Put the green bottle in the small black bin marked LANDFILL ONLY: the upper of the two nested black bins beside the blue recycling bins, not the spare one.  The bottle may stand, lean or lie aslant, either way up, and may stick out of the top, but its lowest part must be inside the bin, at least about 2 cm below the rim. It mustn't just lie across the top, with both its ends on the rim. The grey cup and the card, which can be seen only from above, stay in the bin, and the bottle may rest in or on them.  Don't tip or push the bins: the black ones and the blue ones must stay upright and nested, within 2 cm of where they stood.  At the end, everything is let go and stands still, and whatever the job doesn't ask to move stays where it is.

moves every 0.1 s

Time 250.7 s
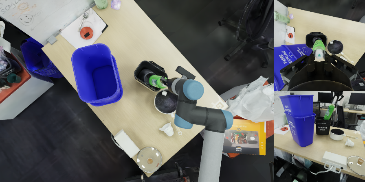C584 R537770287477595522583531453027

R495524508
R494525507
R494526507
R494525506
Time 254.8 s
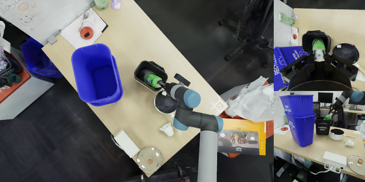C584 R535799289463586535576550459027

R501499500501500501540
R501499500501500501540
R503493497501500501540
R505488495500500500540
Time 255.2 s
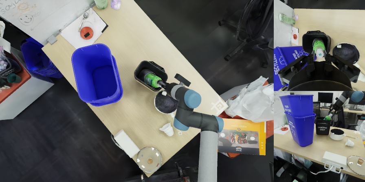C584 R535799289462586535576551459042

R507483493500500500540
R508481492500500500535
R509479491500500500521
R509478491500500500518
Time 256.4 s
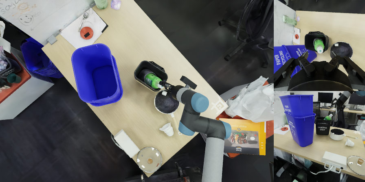C584 R540788285462585535576551459085

hold
hold
hold
hold
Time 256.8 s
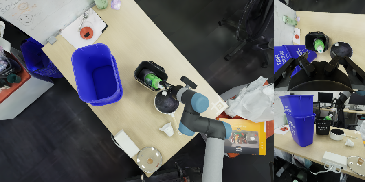C584 R540788285462585535576551459085

hold
hold
hold
hold
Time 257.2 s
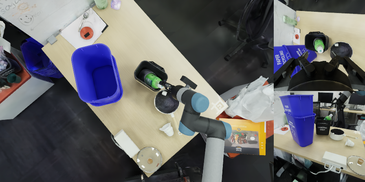C584 R540788285462585535576551459085

hold
hold
hold
hold
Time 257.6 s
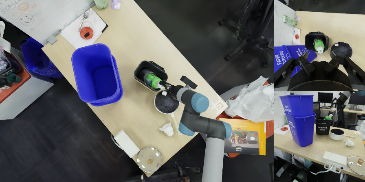C584 R540788285462585535576551459085

hold
hold
hold
hold
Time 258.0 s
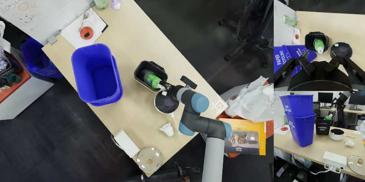C584 R540788285462585535576551459085

done
